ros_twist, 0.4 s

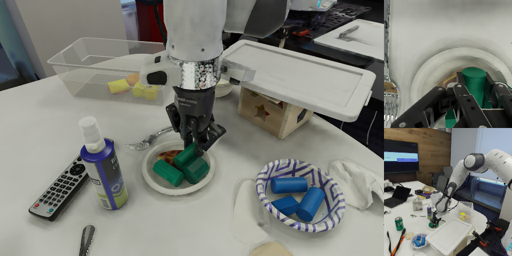R 594 150 36, 0 0 -100, -8 100 0, 27. Camera 844 420 405, -51 -57 -65, -74 67 0

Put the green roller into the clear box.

twist: {linear: {x: 0.001, y: -0.001, z: 0.066}, angular: {x: 0.00, y: 0.00, z: -0.01}}
gripper: {position: 0.000}
